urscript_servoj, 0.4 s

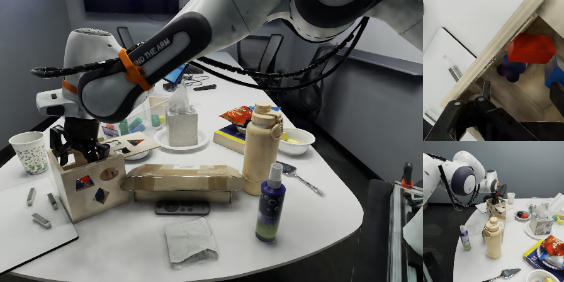R joints 12 58 14 -68 -15 143 -87, 776 310 95, 28 13 -95, -86 -40 -31, 71. Camera 189 568 450, 50 -75 -44, -82 -57 3
servoj([0.2050, 1.0105, 0.2498, -1.1947, -0.2688, 2.4941, -1.5199])
rq_move(48)

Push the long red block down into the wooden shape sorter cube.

servoj([0.2047, 1.0045, 0.2498, -1.2012, -0.2675, 2.4926, -1.5159])
rq_move(49)
